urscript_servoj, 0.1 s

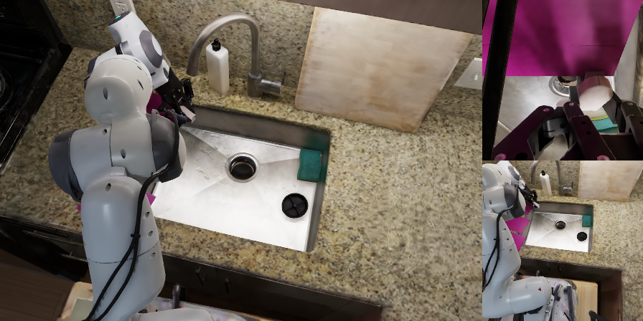R joints 15 47 0 -78 -23 106 139, 653 78 17, -19 -43 -88, 92 -40 -1, 27. Camera -3 -165 1023, 46 5 -89, 12 -99 0
servoj([0.2539, 0.8152, 0.0003, -1.3649, -0.3953, 1.8465, 2.4206])
rq_move(168)

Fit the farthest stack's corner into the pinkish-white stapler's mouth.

servoj([0.2634, 0.8353, 0.0015, -1.3306, -0.3872, 1.8298, 2.4331])
rq_move(255)
